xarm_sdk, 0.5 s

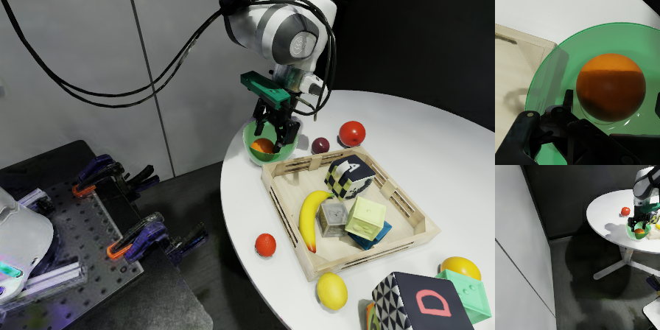R 562 -63 59, -27 5 -96, 17 99 0, 81. Camera 152 -399 500, 50 49 -71, 73 -68 5
arm.set_servo_cartesian([561.6, -63.0, 59.3, 180.0, -15.7, 170.3])
arm.set_gripper_position(781)

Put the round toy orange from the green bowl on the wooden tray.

arm.set_servo_cartesian([553.0, -61.9, 40.0, 180.1, -15.3, 170.0])
arm.set_gripper_position(779)
